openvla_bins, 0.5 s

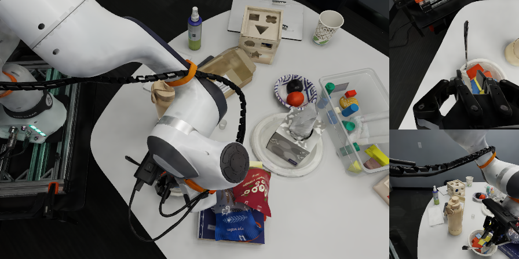R -87 120 786, -46 18 87, 44 -80 40, 36. Camera 909, 0 -43 -90

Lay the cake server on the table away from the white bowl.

127 128 128 125 123 129 105
